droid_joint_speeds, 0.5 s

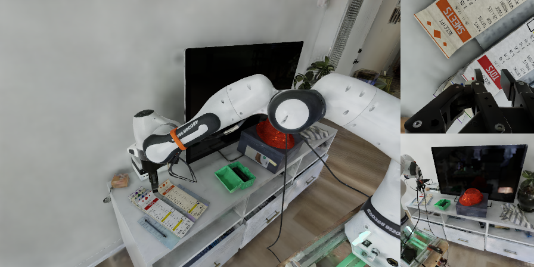R joints 33 70 18 -57 -18 122 -32, 519 -540 88, -1 8 -100, 15 99 8, 28. Camera 644 51 731, -42 -74 -53, -89 46 5

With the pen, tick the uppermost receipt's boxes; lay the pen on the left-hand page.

[0.16, -0.05, -0.08, 0.02, 0.14, -0.12, 0.75, 0.68]
